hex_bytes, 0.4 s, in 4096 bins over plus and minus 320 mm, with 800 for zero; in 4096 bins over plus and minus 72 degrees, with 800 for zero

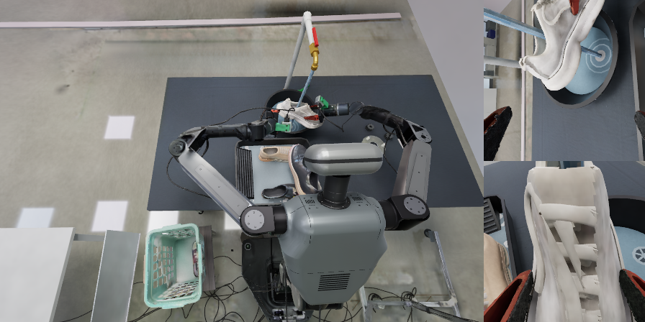R 351 974 643, -84 50 21, 32 15 93, 60. L 163 867 529, 48 65 60, -2 69 -73, 91. Camera 1166, 0 93 36, 100 0 0

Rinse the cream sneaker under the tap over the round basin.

8017E38028998229B9C9C800800800800800800000
